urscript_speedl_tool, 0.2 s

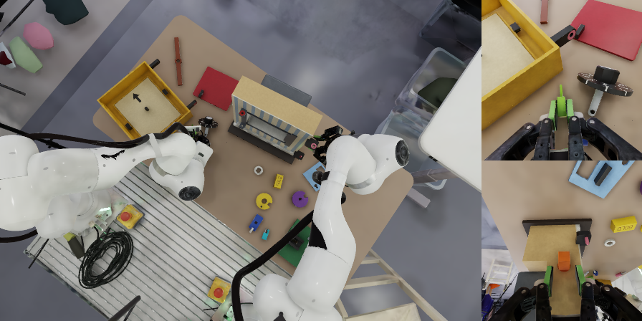R 257 1107 212, -46 85 24, -46 0 -89, 32. L -195 1233 275, -9 70 71, 99 0 13, 12. Camera 1267, 0 99 14, 100 0 0

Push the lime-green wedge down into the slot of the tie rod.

speedl(in_tool([0.000, 0.000, 0.000, 0.00, 0.00, 0.00]), a=5) # right
rq_move(153) # right
speedl(in_tool([0.076, 0.000, -0.075, -0.01, 0.01, 0.00]), a=5) # left
rq_move(255) # left
